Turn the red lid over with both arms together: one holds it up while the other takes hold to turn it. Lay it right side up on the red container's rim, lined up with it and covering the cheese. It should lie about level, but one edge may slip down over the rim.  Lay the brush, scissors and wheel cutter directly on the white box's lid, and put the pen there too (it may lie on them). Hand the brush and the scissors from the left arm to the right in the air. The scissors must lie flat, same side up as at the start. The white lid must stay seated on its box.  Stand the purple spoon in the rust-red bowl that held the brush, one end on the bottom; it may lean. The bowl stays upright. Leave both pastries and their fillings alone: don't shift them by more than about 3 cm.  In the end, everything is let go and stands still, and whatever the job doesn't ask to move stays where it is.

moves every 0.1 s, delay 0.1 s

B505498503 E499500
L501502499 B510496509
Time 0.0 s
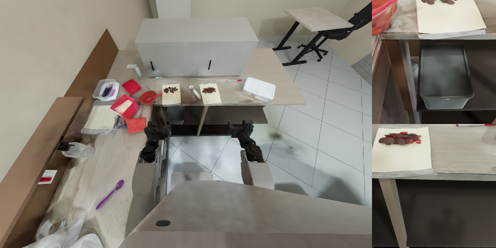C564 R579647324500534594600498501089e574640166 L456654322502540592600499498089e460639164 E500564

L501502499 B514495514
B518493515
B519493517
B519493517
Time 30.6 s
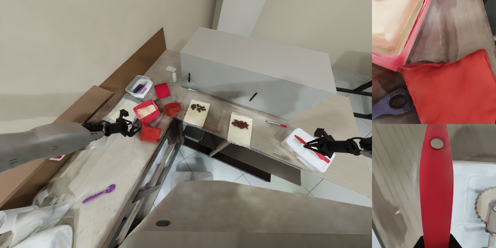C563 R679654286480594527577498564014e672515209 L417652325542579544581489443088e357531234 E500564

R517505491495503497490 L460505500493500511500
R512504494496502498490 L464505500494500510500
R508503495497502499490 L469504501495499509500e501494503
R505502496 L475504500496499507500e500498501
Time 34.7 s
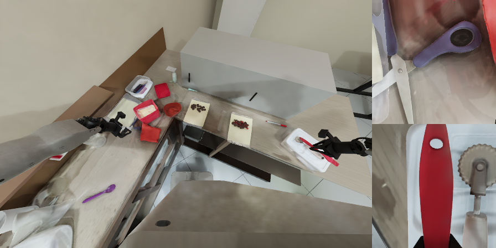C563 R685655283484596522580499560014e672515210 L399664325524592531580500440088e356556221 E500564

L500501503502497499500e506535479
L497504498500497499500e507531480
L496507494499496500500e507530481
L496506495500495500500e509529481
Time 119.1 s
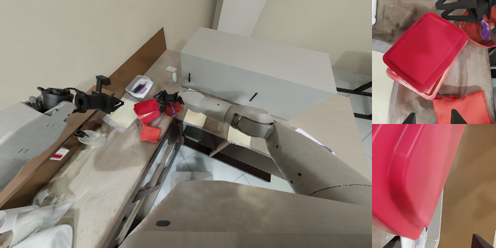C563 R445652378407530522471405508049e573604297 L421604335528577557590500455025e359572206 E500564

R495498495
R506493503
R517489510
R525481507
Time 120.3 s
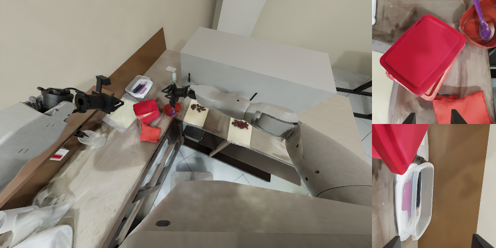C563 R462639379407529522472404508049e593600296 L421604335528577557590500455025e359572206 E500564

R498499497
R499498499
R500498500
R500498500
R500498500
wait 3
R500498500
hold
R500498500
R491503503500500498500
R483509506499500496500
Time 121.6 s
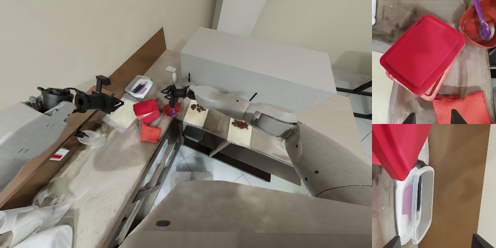C563 R461640378407530522471405508049e590601297 L421604335528577557590500455025e359572206 E500564

R472513508499500493500
R466515507499499492500
R464511509499499492500
R468507509499499494500
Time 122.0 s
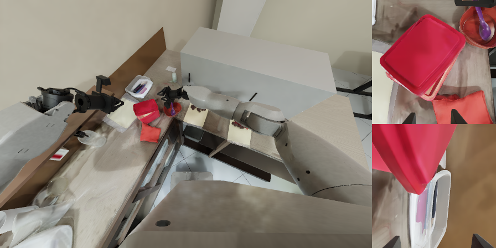C563 R450648381411540520461409511049e578600299 L421604335528577557590500455025e359572206 E500564

R473506507500500495500
R480507500500500497500
R485508495
R491504495
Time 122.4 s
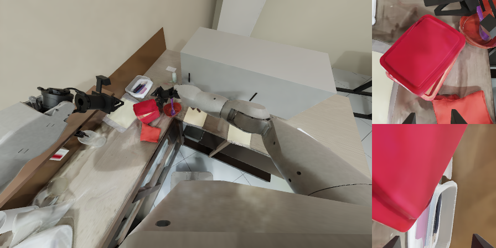C563 R440650381412544518458410511049e567599300 L421604335528577557590500455025e359572206 E500564

R494502497
R494502494
R493502493
R495502493
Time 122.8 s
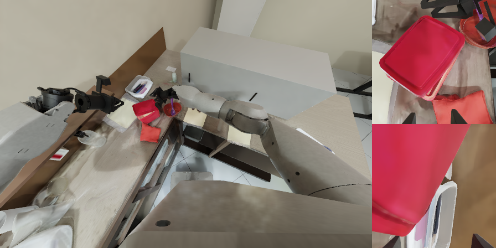C563 R439651381412543520458410511049e566600300 L421604335528577557590500455025e359572206 E500564

R495502493
R499501496
R504501500
R512495505
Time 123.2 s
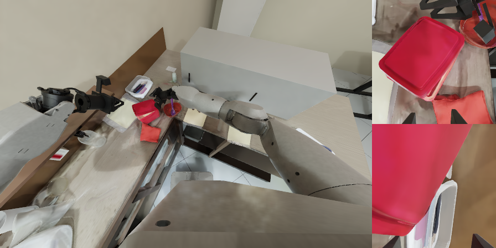C563 R439651381413544521458410511049e567600300 L421604335528577557590500455025e359572206 E500564

R518489509
R524480506
R531474504
R537465503e545494501
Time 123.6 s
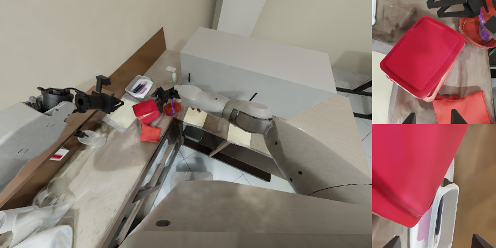C563 R445647379412545517457411511049e574599300 L421604335528577557590500455025e359572206 E500564

R541462503e548493499
R528476503
R514493502
R504501502
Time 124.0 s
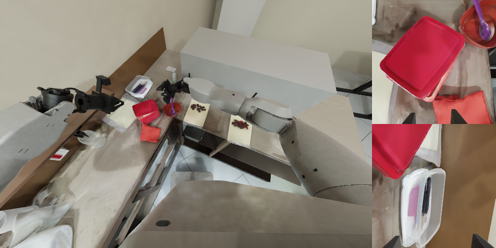C563 R457637382413544520457410511049e586597300 L421604335528577557590500455025e359572206 E500564

R497499497
R498498498
hold
hold
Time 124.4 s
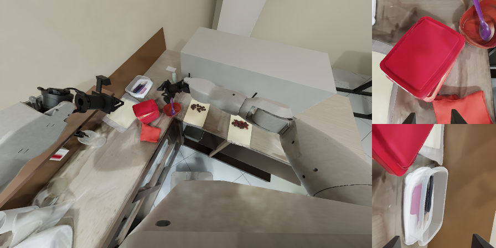C563 R456636380412544520457410511049e586597300 L421604335528577557590500455025e359572206 E500564

hold
hold
hold
hold
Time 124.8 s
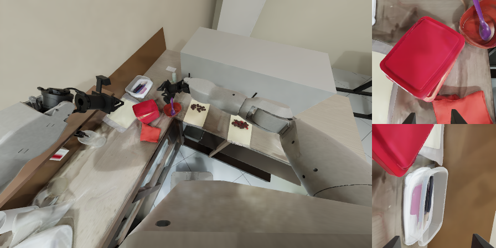C563 R456636380412544520457410511049e586597300 L421604335528577557590500455025e359572206 E500564

hold
hold
hold
hold
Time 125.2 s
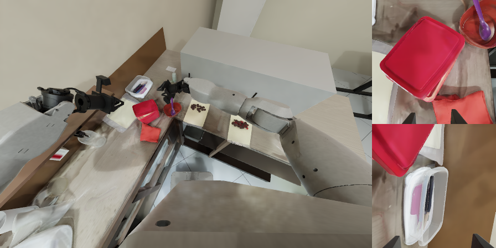C563 R456636380413544520457410511049e586597300 L421604335528577557590500455025e359572206 E500564

hold
hold
hold
hold
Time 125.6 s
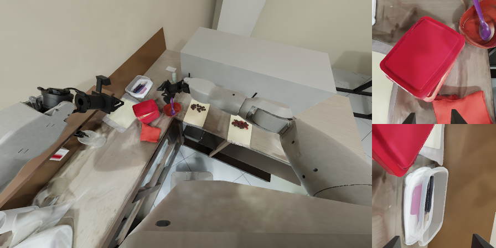C563 R456636380413544520457410511049e586597300 L421604335528577557590500455025e359572206 E500564

done
